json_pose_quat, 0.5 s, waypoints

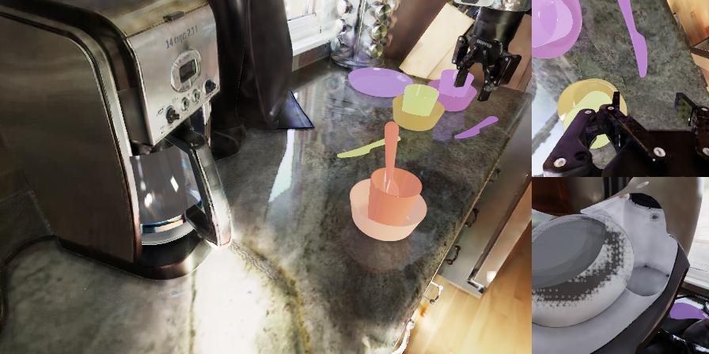R 406 -298 113, 1 -2 -100, -85 53 -2, 68. Camera 256 542 424, 52 -60 -60, -75 -67 1
{"arm": {"position": [0.406, -0.298, 0.113], "rotation": [0.001, -0.486, 0.874, -0.009], "gripper": 0.068}}

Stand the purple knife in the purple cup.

{"arm": {"position": [0.380, -0.328, 0.081], "rotation": [-0.085, -0.612, 0.783, -0.064]}}
